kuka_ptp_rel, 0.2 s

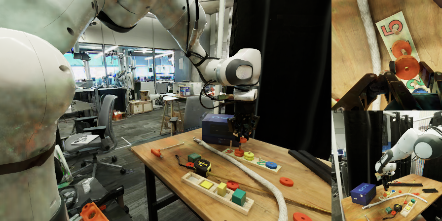R joints 22 40 -29 -95 26 130 98, 686 -25 94, 3 3 -100, 90 -43 1, 35. Camera 34 -300 355, 64 74 -21, 75 -66 -3

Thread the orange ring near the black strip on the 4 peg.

PTP_REL {A1 -0.10, A2 0.69, A3 0.40, A4 0.27, A5 0.23, A6 0.46, A7 -0.33}
GRIP(0.0)
